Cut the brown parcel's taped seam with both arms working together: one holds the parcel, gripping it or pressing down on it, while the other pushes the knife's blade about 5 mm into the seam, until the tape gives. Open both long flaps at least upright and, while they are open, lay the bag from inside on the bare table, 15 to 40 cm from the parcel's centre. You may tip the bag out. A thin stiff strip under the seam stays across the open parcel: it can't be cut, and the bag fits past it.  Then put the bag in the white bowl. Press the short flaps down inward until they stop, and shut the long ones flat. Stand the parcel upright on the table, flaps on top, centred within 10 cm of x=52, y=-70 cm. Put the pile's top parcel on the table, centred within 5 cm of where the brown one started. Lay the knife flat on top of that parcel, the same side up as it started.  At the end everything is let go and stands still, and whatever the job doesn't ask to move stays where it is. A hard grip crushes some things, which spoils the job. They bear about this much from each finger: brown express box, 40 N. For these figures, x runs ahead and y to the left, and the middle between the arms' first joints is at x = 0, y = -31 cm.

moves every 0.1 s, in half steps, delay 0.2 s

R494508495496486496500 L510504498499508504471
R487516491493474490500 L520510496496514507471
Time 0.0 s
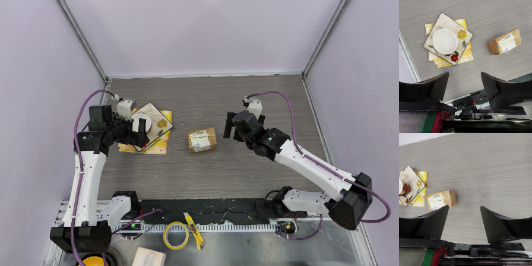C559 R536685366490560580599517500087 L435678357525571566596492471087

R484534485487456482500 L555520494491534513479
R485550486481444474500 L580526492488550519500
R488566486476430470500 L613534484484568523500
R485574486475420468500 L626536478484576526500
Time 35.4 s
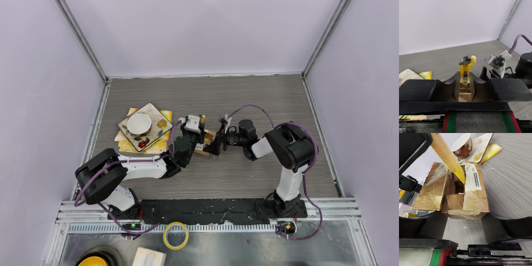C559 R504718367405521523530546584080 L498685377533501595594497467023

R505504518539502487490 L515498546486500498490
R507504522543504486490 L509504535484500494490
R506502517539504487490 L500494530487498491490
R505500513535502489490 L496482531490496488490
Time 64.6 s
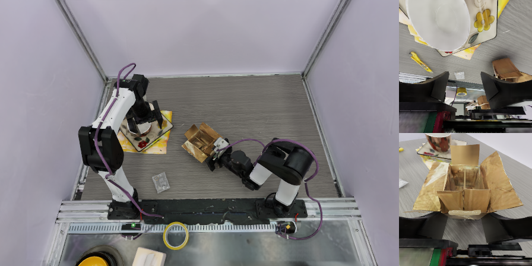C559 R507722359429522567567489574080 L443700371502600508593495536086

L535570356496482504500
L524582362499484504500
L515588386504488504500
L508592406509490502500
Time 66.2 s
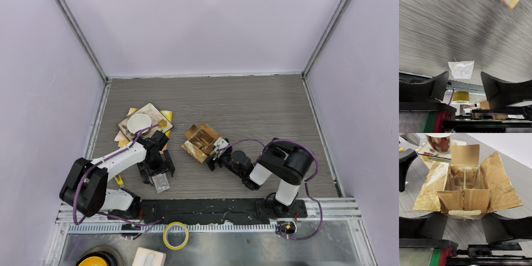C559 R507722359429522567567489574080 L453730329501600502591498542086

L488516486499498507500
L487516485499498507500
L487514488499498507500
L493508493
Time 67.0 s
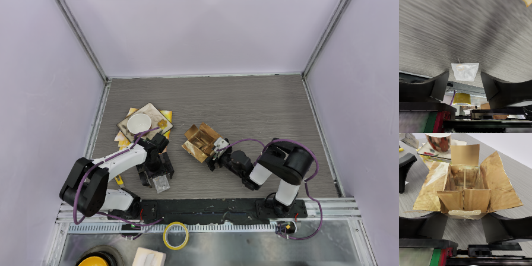C559 R507722359429522567567489574080 L451732328498600501590502543086

hold
L500500500500500500462
L500502500500500500462
L500502500500500500473
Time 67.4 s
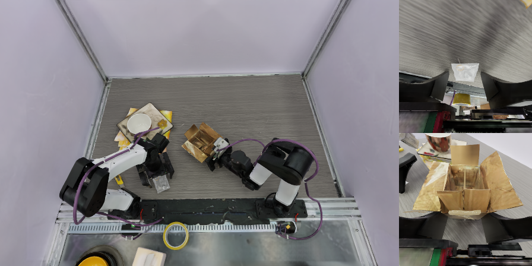C559 R507722359429522567567489574080 L451732328497600501590502543081

L500502500500500500494
L497500494497500500494
L494500489496500502494
L491488483492500503504
L488476478490500505500
L494450486494500503500
L501424501501500499500
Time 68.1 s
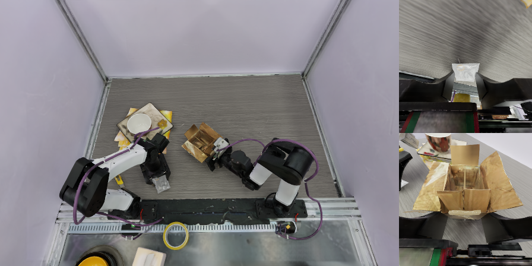C559 R507722359429522567567489574080 L451732327497600500590503543055

L509420517507500495500
L511430521507500495500
L505456507
L500474500
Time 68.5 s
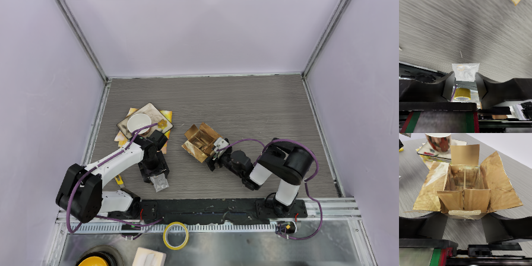C559 R507722359429522567567489574080 L451724328498600502590501543055

L501480501
L503482506
L505482507
L506482508
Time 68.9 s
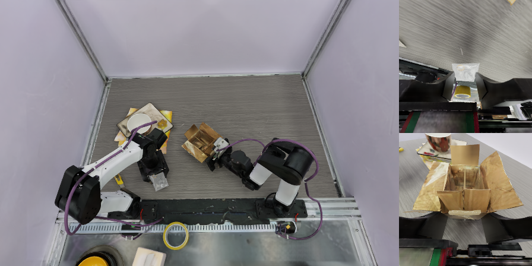C559 R507722359429522567567489574080 L451722327497600501590502543055

L506486508
L503492503
hold
hold
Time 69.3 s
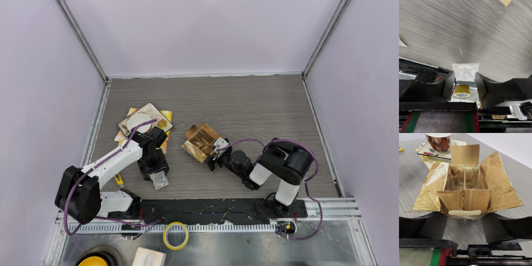C559 R507722359429522567567489574080 L452720328497600502590502543055

hold
hold
hold
L499492507499504499500
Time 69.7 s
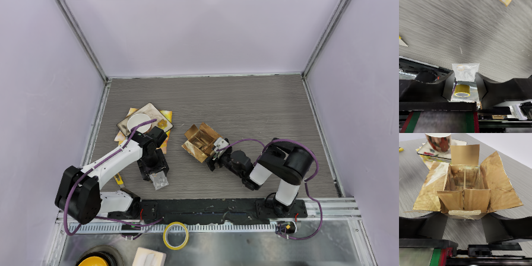C559 R507722359429522567567489574080 L451720328497600501590502543055

L495484514497508500500
L495466541497510500500
L491452565497512500500
L486438598499512499500
L479430617499512499500
L467432633501514499500
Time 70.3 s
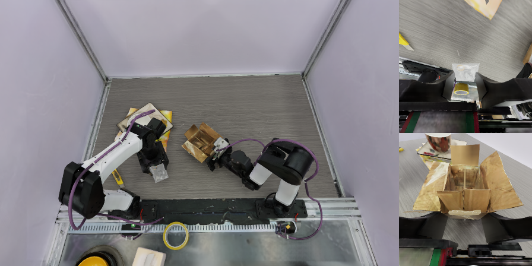C559 R507722359429522567567489574080 L452713336498600503591501542055

L457440638503516497500
L440464635504516498500
L428486635503516500500
L413510627500514500500
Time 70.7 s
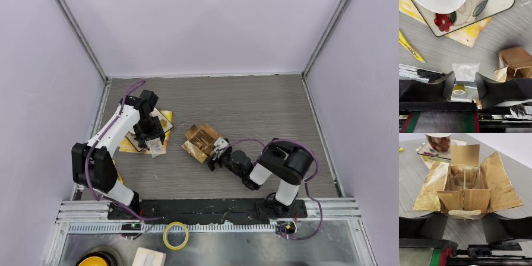C559 R507722359429522567567489574080 L447701360499600509591497541055

L403524623500514500500
L407530604500512500500
L412530590501510499500
L437524562501508499500
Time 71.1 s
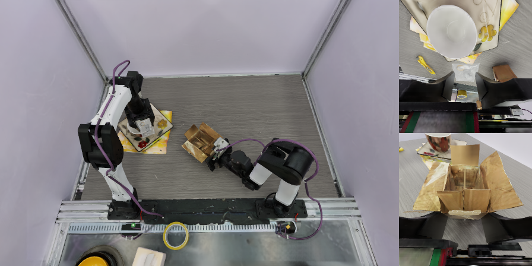C559 R507722359429522567567489574080 L434701382499599510592497539055

L459520544501508499500
L481514521500508497500
L493510513500508497500
L497510506500506497500
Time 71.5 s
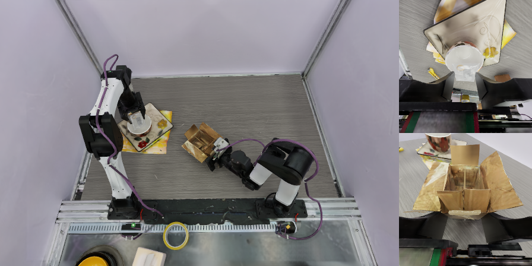C559 R507722359429522567567489574080 L423704392498599512592497539055

L497510506
L497512506
L497512506
L497510506
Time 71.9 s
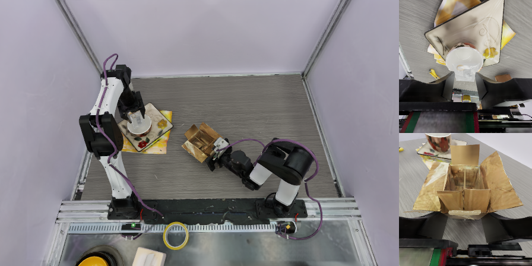C559 R507722359429522567567489574080 L423704392498599512593497537055

L497508506
L499504504
L500500506
L499500504
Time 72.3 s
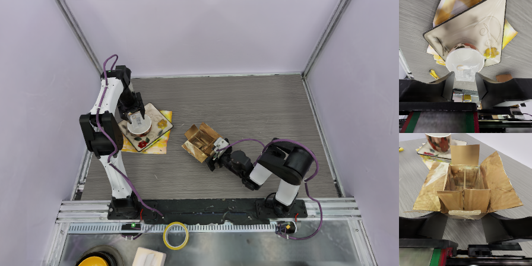C559 R507722359429522567567489574080 L423705392499599510593497536055

L500500503
hold
hold
hold
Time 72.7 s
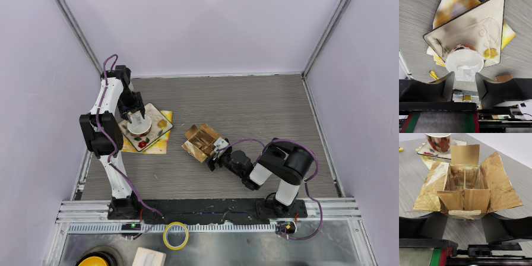C559 R507722359429522567567489574080 L423705393500599512593496536055

hold
L500516503501498499500
L500532508503498500500
L500544506
L500552500
L500550494
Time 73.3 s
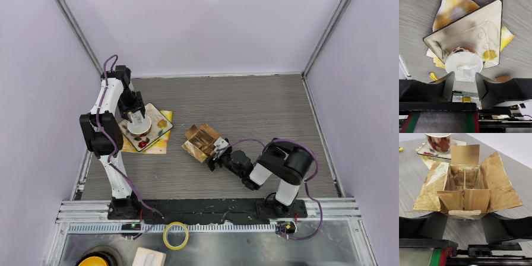C559 R507722359429522567567489574080 L423707394500599513593496536055

L501548490497498500500
L501534490
L501518493
L501508496
